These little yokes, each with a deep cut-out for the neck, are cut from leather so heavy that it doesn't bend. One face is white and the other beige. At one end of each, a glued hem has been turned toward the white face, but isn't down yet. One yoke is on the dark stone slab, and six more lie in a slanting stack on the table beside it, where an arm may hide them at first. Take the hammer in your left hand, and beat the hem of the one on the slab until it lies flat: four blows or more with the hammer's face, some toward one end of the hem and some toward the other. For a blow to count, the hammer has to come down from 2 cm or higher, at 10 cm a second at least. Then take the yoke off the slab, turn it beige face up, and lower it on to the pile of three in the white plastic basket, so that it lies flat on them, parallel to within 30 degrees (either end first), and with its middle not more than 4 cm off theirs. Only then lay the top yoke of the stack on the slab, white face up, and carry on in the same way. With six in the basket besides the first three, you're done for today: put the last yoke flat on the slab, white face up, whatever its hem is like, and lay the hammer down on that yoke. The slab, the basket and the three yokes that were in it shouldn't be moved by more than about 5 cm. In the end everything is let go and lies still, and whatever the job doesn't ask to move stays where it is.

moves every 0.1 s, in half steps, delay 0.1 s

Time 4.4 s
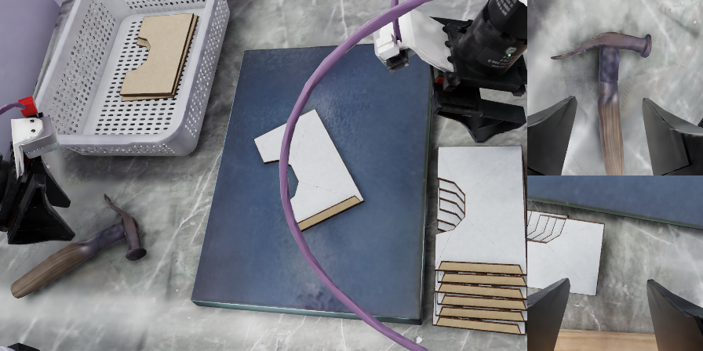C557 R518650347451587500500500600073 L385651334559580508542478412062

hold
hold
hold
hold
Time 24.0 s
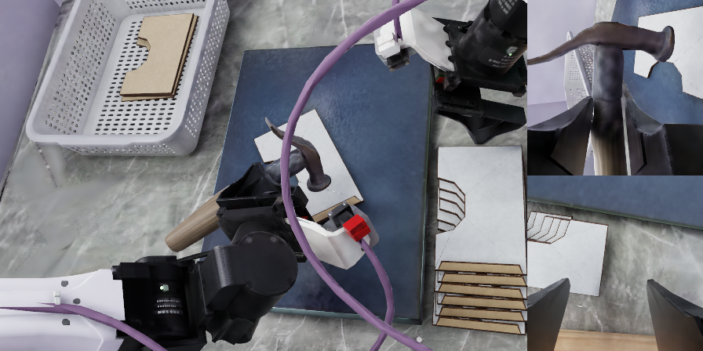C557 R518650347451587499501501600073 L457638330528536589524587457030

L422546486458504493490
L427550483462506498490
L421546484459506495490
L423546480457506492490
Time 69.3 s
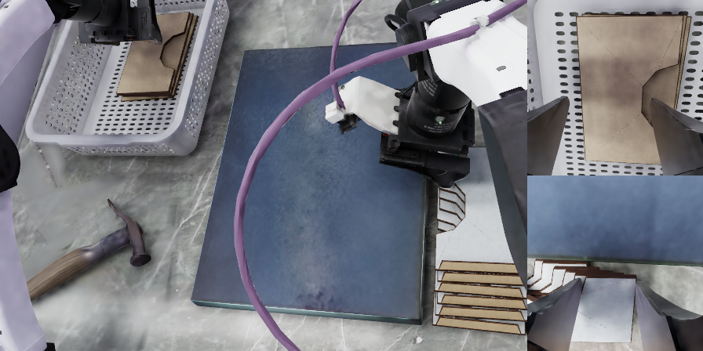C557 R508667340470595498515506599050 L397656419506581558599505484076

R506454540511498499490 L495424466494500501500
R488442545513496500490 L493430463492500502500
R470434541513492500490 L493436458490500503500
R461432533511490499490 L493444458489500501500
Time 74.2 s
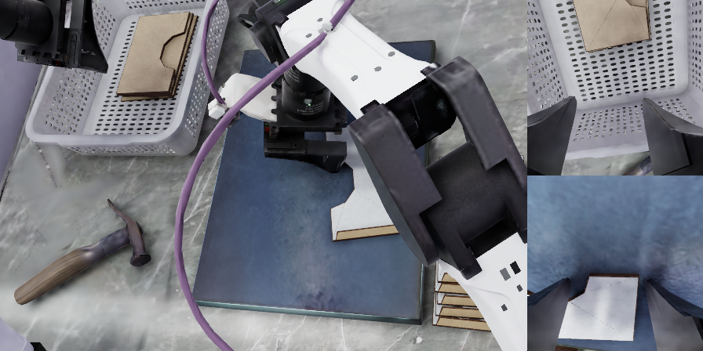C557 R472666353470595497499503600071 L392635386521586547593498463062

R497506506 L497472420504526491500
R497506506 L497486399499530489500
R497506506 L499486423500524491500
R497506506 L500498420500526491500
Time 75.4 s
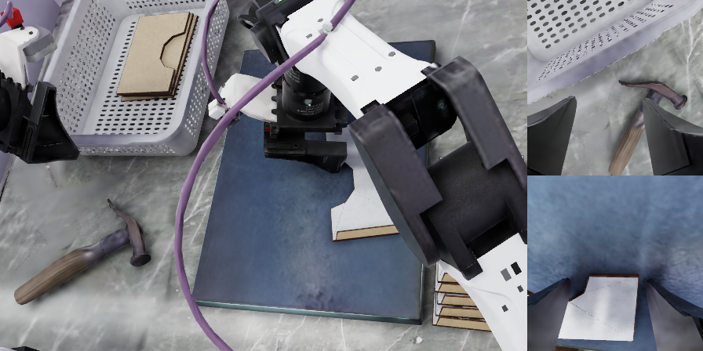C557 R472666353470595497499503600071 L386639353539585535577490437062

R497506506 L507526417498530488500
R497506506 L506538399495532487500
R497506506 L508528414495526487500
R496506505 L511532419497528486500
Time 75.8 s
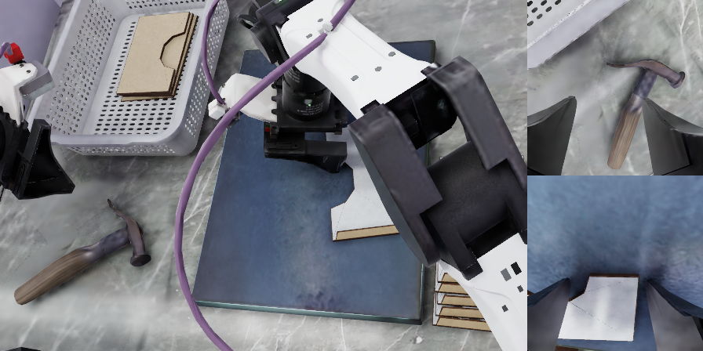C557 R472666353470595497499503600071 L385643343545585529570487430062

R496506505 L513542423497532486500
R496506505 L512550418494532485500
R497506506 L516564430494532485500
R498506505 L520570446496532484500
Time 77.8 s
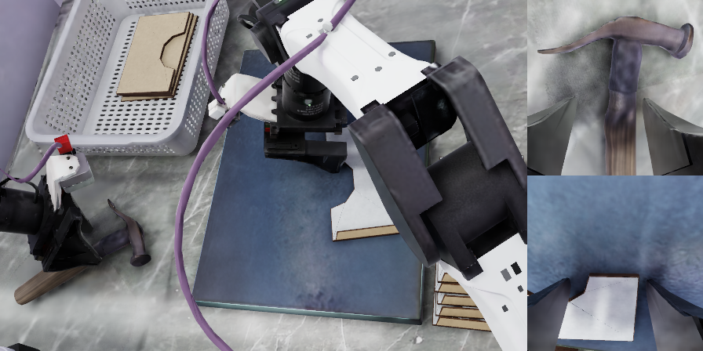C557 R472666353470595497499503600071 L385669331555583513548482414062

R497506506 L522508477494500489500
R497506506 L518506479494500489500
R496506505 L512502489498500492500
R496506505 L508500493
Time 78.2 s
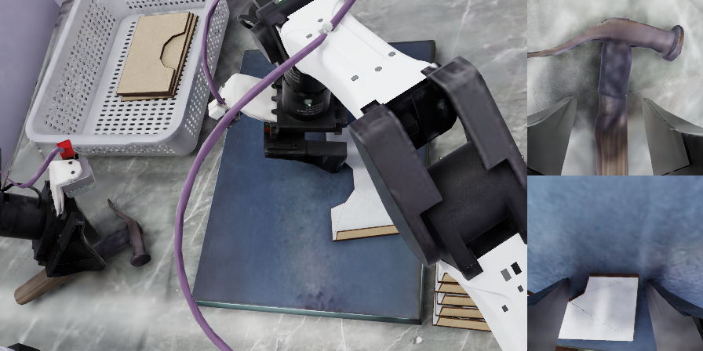C557 R472666353470595497499503600071 L387670329558581511547479414062

R496506505 L503500494
R497506506 L502500495
R498506505 L500500496
R497506506
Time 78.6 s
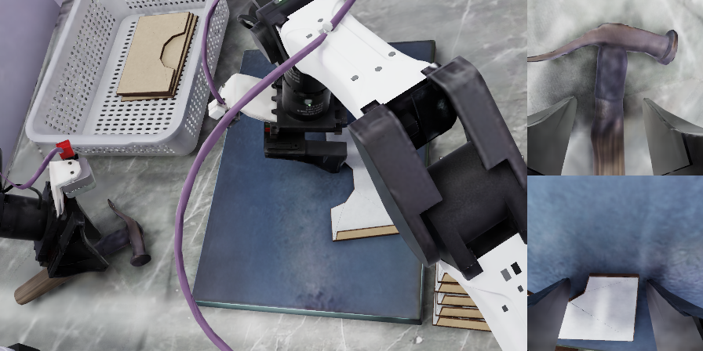C557 R472666353470595497499503600071 L387670328559580512546478414062

R497506506
R496506505 L501508497498500501460
R497506506 L501514497498500501460
R496506505 L501512497499500503460
R497506506 L498508501499498503471
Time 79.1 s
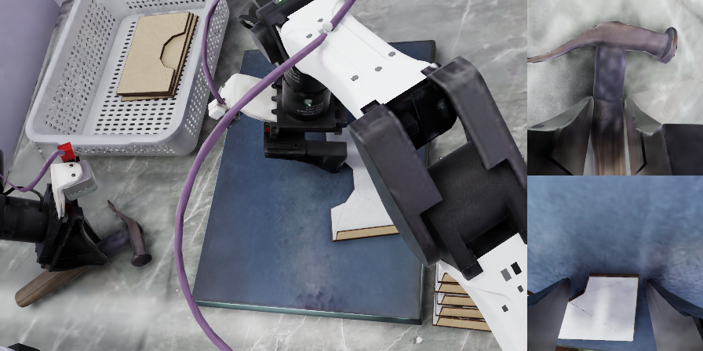C557 R472666353470595497499503600071 L388670328559580511546478414030

R496506505 L498508501498498501471
R497506506 L498508501498498501471
R496506505 L498488501502500504490
R497506506 L500468500506500503490
R497506506 L506434499517504507490
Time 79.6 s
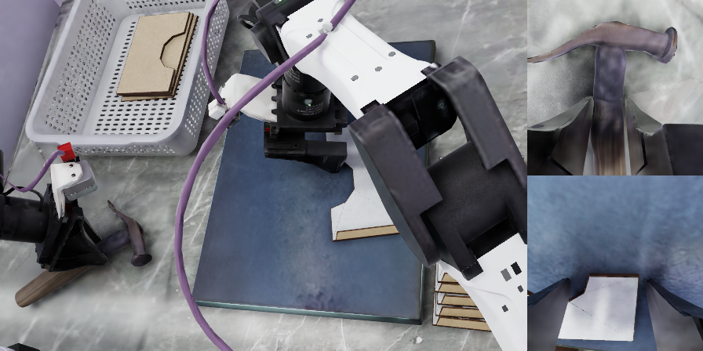C557 R472666353470595497499503600071 L388670328559580511546478414030

R497506506 L512400500531508511490
R497506506 L537396496538510511490
R496506505 L560410488541512512490
R496506505 L563438486533508510490
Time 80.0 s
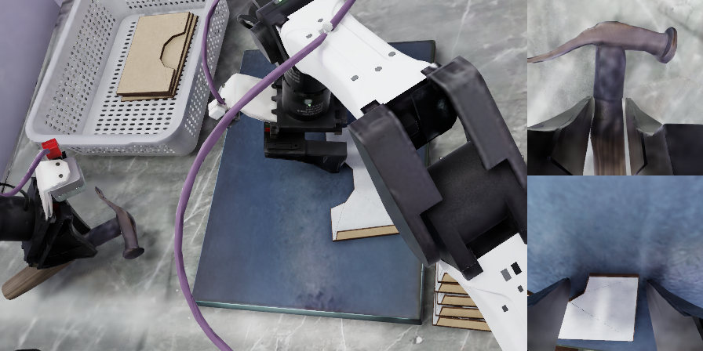C557 R472666353470595497499503600071 L392657327556579523541497409030

R496506505 L568460483527504508490
R497506506 L567466498532500508490
R498506505 L575464507539498508490
R498506505 L550464521535494506490
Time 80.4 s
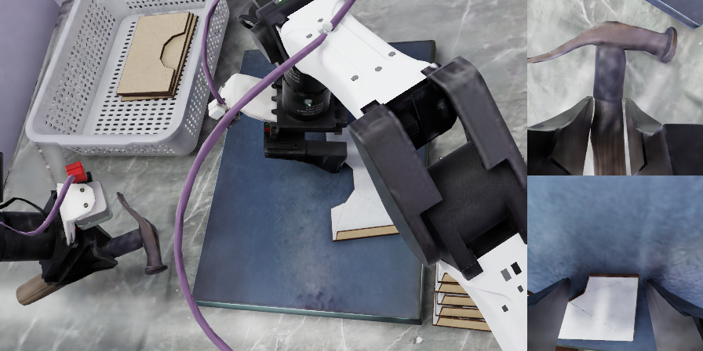C557 R472666353470595497499503600071 L405655318556579525532508405030

R497506506 L551458531537490505490
R496506505 L558454535540488503490
R496506505 L577450529549492505490
R496506505 L561448533543490499490
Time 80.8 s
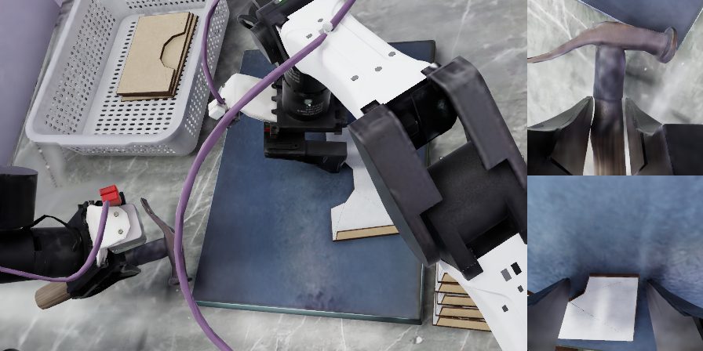C557 R472666353470595497499503600071 L414655314553580529524519405030

R497506506 L561440544545484496490
R497506506 L566438550549482494490
R497506506 L588434541556488494490
R496506505 L604430541557492492490
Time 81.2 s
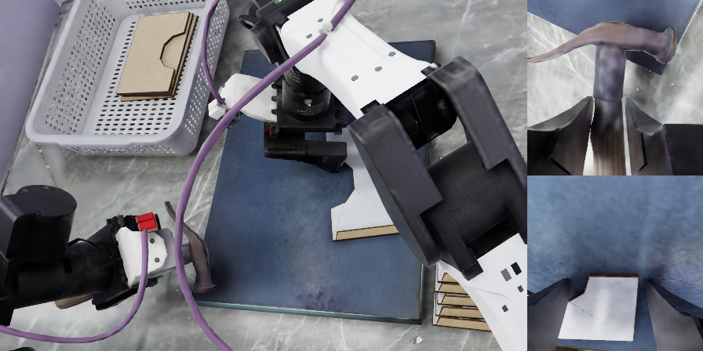C557 R472666353470595497499503600071 L423653312550578537517532407030

R496506505 L604426553558488489490
R497506506 L607418562560486485490
R497506506 L616404567562486480490
R497506506 L598396563553486471490
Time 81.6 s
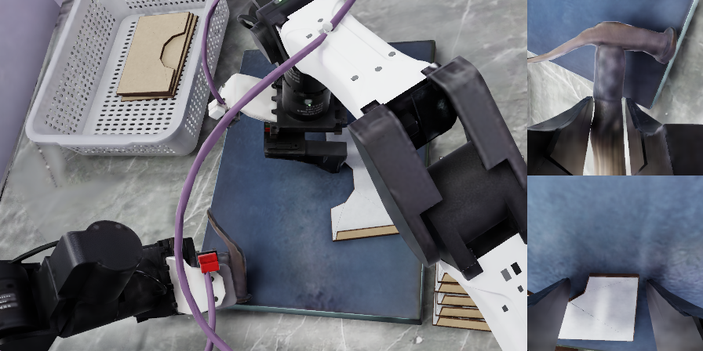C557 R472666353470595497499503600071 L434656311546577545507548412030

R496506505 L605388563552488470490
R496506505 L582392558544486467490
R497506506 L600390555548492471490
R497506506 L585396547541492471490
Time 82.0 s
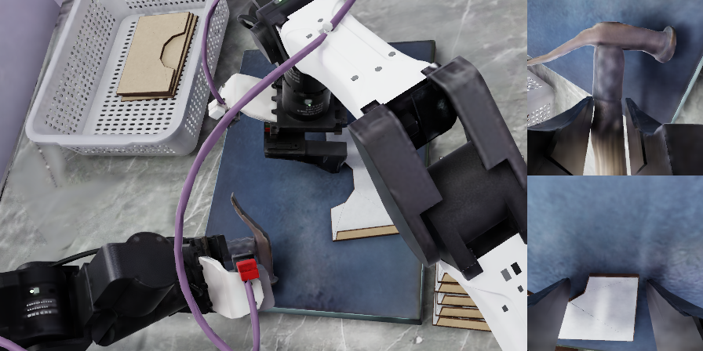C557 R472666353470595497499503600071 L442653314546571554506558419030

R497506506 L599394548546496472490
R496506505 L613390548549498473490
R497506506 L600392546544496472490
R497506506 L608388544546496472490
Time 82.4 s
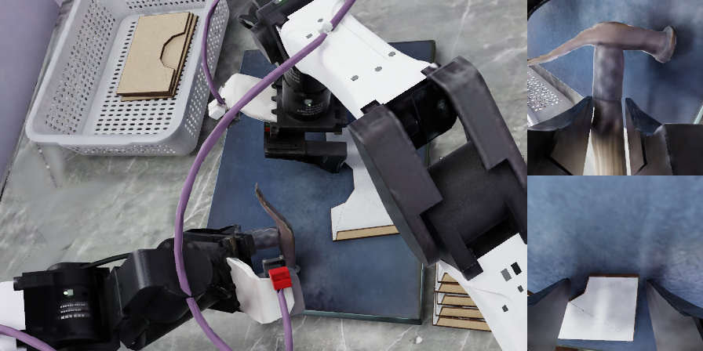C557 R472666353470595497499503600071 L452652316547566558499567425030

R497506506 L584390541540492469490
R496506505 L598390542546494471490
R496506505 L603392539546496472490
R497506506 L608392539548496471490
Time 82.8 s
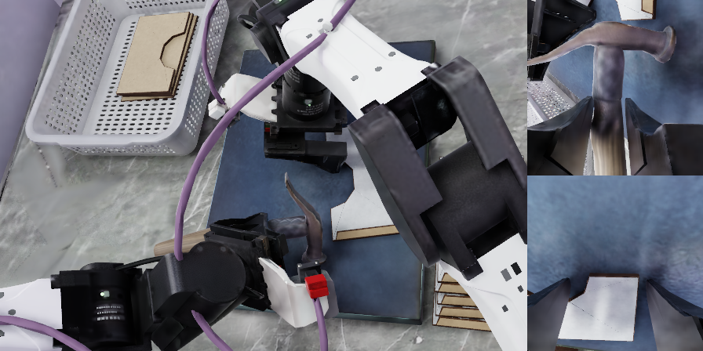C557 R472666353470595497499503600071 L460650318549560563495574433030

R497506506 L589392534540494469490
R497506506 L577390533536494467490
R497506506 L572394531535492467490
R497506506 L574402531533492468490
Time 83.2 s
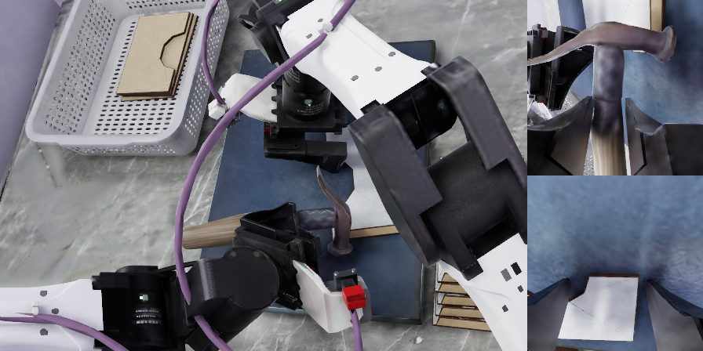C557 R472666353470595497499503600071 L468649320552554566492580441030

R497506506 L572410527531490469490
R496506505 L563412523528490469490
R496506505 L558408523527490467490
R496506505 L555406522527490465490
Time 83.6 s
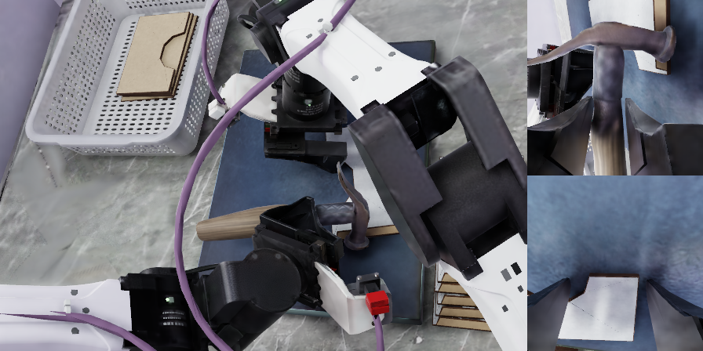C557 R472666353470595497499503600071 L472650321552551568488583446030

R497506506 L555406522525490466490
R497506506 L557406521525488466490
R497506506 L554406520522488465490
R496506505 L545408521520488466490
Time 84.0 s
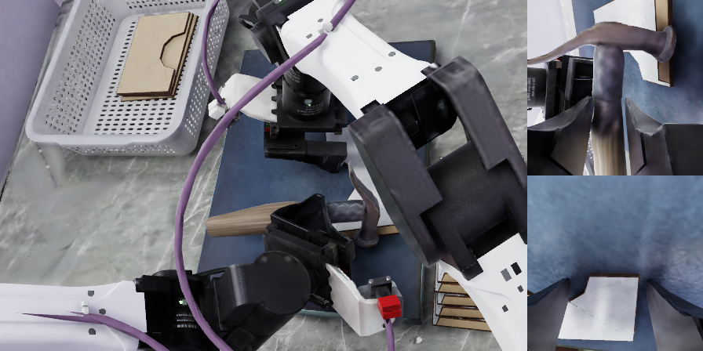C557 R472666353470595497499503600071 L476650321554549569488585450030

R497506506 L537408518519486467490
R497506506 L533408519519486467490
R497506506 L533410519516486466490
R496506505 L533412519516486466490
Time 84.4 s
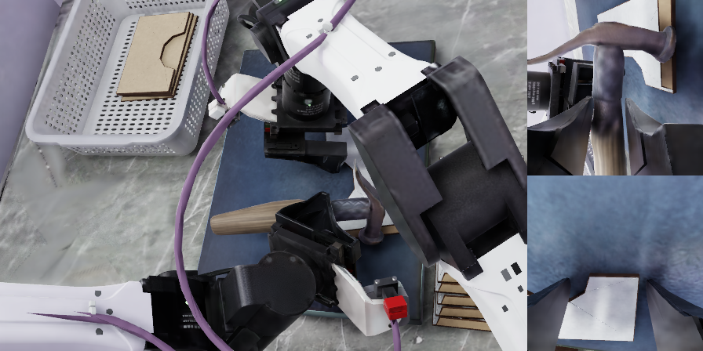C557 R472666353470595497499503600071 L477649322554547570488586451030

R496506505 L531418515514488467490
R497506506 L521436514511490474490
R497506506 L507460510509492484490
R497506506 L501478506504494491490
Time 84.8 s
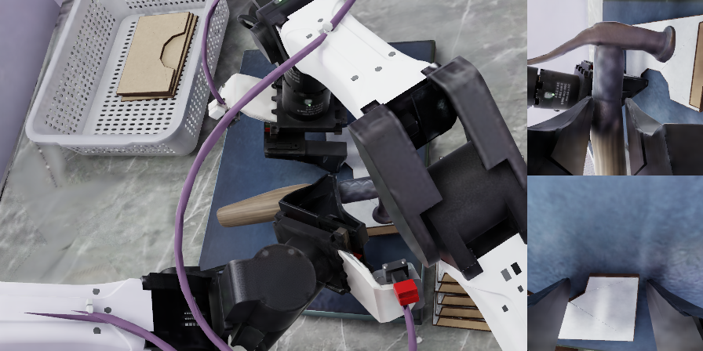C557 R472666353470595497499503600071 L481640323556537575501590456030

R497506506 L499488503
R497506506 L500496500
R497506506
R496506505
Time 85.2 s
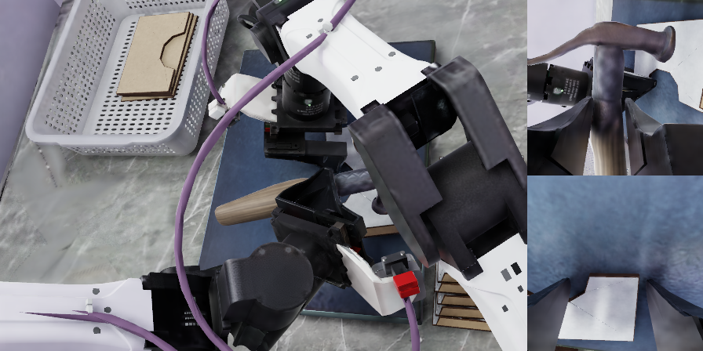C557 R472666353470595497499503600071 L480639324555534576503590457030

R496506505
R496506505 L502498492510502501490
R497506506 L504494486521500505490
R497506506 L504494482530500509490
R497506506 L498506483535498515490
R497506506 L489538492527496517490
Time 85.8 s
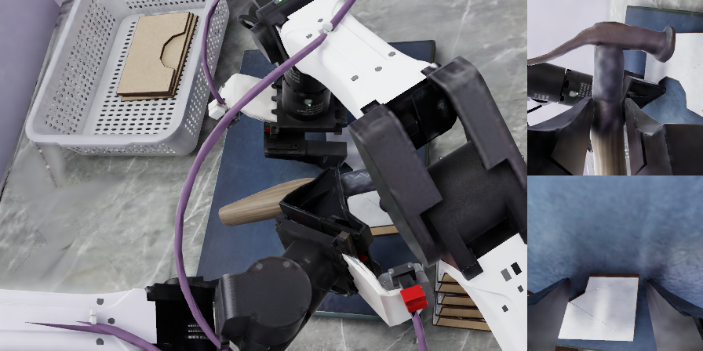C557 R472666353470595497499503600071 L484634321557525579505594467030

R497506506 L480564502518494515490
R496506505 L481588506509496513490
R496506505 L482604505506498511490
R496506505 L483614502502498508490
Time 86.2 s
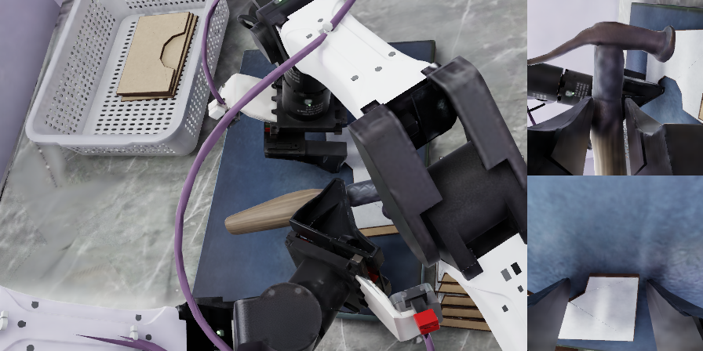C557 R472666353470595497499503600071 L483643321554521581501596474030

R497506506 L483592502501500506490
R498506505 L485508501
R498506505 L485432501
R497506506 L484414500499502507490
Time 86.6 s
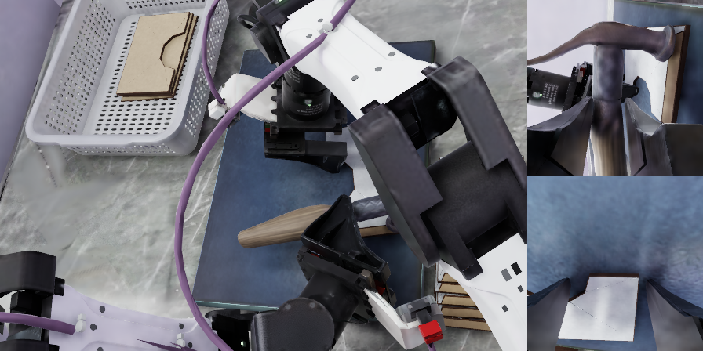C557 R472666353470595497499503600071 L483650321553521582501597474030

R496506505 L487408500501502506490
R496506505 L492470502500502509490
R496506505 L490538503500500516490
R497506506 L488596502499500523490
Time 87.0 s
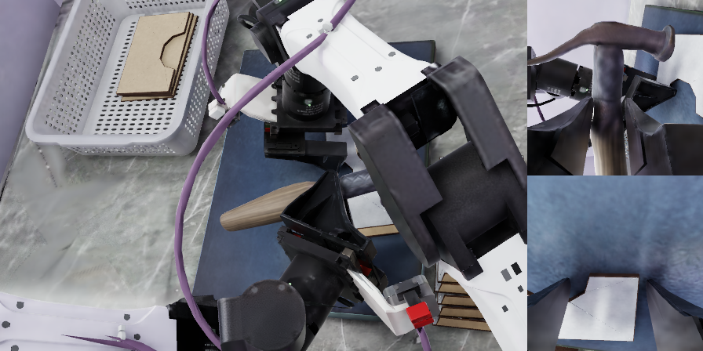C557 R472666353470595497499503600071 L483635321555517582508597475029

R498506505 L488622502498500522490
R497506506 L485634501499502519490
R496506505 L482604501500502512490
R496506505 L485514501499502507490
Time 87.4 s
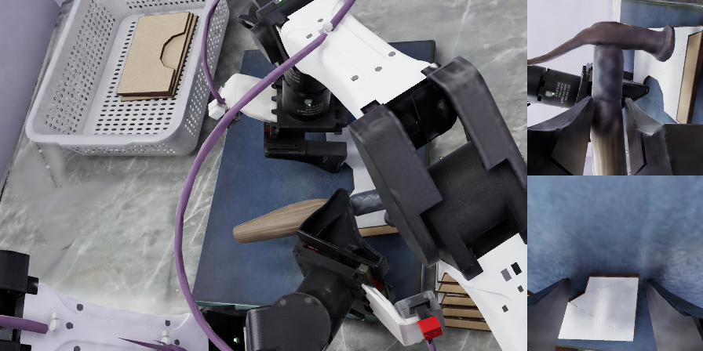C557 R472666353470595497499503600071 L482651321553522582500597475030

R496506505 L488432502
R497506506 L487412500498502505490
R497506506 L488406502
R497506506 L493470504499502507490
